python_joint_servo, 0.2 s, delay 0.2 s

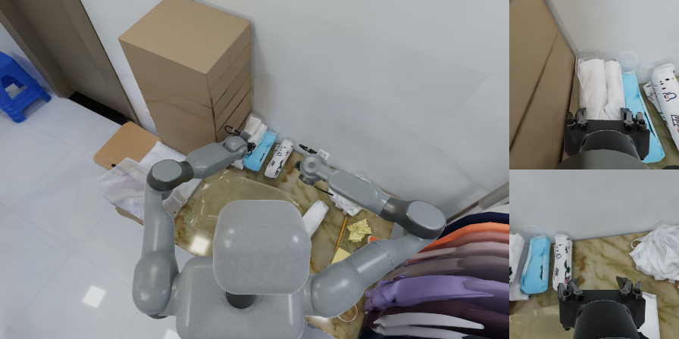R joints 35 29 -75 110 152 1 69, 540 -269 223, 46 -10 -88, -49 -86 -16, 76. L joints -23 -80 84 -54 -98 26 -21, 767 -7 138, 69 -18 -70, -47 -84 -26, 65. Camera -103 -16 1359, 50 -2 -87, 0 -100 2
right.servo_j([0.616, 0.512, -1.307, 1.926, 2.655, 0.009, 1.210])
right.gripper.move(0.076)
left.servo_j([-0.401, -1.401, 1.472, -0.939, -1.707, 0.455, -0.371])
left.gripper.move(0.065)

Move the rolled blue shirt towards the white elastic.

right.servo_j([0.597, 0.588, -1.307, 1.869, 2.660, 0.036, 1.201])
right.gripper.move(0.077)
left.servo_j([-0.462, -1.253, 1.459, -1.217, -1.748, 0.457, -0.504])
left.gripper.move(0.024)
